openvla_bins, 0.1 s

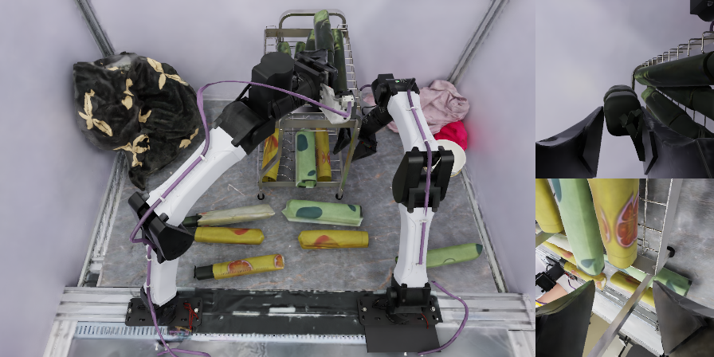R 227 -76 996, -53 43 73, 84 33 42, 59. L 118 -248 718, 75 -53 39, 7 65 76, 35. Camera 962, -2 -51 -86

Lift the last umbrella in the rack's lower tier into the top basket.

128 128 128 128 128 128 172 129 128 129 121 138 119 0
